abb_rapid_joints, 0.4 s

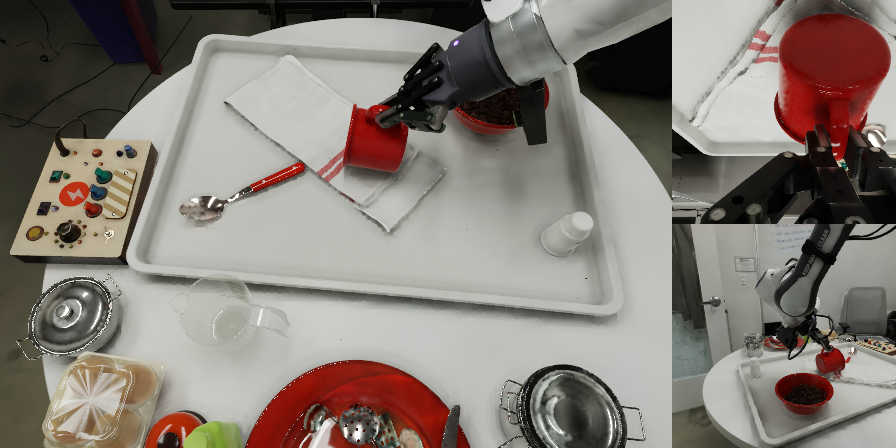R joints 40 39 -21 -103 -26 114 137, 563 64 116, -12 -68 -72, 99 -17 0, 13. Camera 952 -8 557, -45 1 -89, 1 100 0
MoveAbsJ [39.5,39.4,-21.1,-103.1,-26.3,113.9,136.9], vmax, fine, tool0;
g_MoveTo 12.8;

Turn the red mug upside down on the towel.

MoveAbsJ [37.0,30.0,-21.6,-110.2,-23.0,119.9,131.8], vmax, fine, tool0;
g_MoveTo 0.0;
